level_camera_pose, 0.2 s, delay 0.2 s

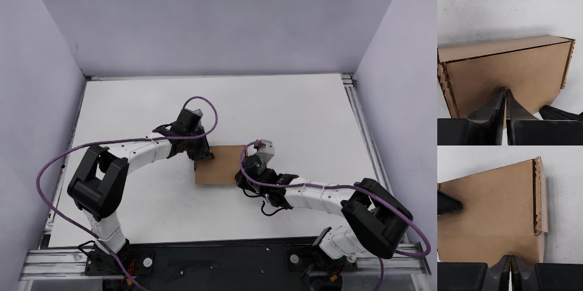R 56 911 436, -31 65 70, 91 42 2, 0. L -41 902 514, 45 80 40, 86 -50 2, 0. Camera 969, -1 85 52, 100 1 0
R514728359469565570591542502000 L490726378545580540586450502000

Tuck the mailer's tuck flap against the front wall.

R514732361469565569591541501000
